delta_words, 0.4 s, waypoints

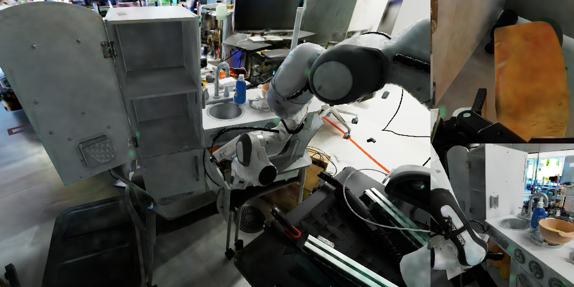R 26 667 810, -41 44 80, 79 -26 55, 83. Camera 744, 0 59 81, 100 1 0

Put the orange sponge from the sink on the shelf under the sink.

R right 36 up 42 near 69 tipnear 3 cw 2 tipright 2 close 1
